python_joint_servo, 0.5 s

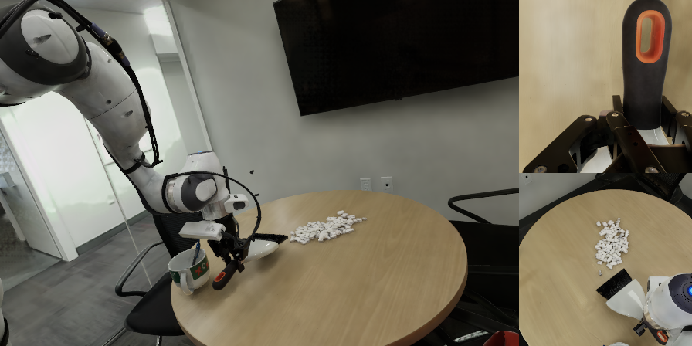R joints 9 27 -5 -129 1 155 4, 533 41 62, -1 -1 -100, 2 100 -1, 38. Camera -2 -503 514, 79 56 -26, 51 -83 -24
arm.servo_j([0.161, 0.466, -0.081, -2.253, 0.025, 2.704, 0.065])
arm.gripper.move(0.038)

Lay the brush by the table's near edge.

arm.servo_j([0.227, 0.373, -0.167, -2.391, 0.123, 2.757, 0.424])
arm.gripper.move(0.000)
